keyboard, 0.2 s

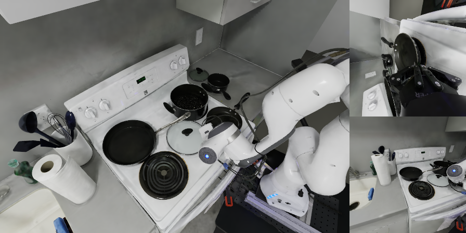R 242 791 545, 37 59 72, -23 80 -55, 3. Camera 832, 0 77 64, 100 0 0

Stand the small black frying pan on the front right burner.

> x3
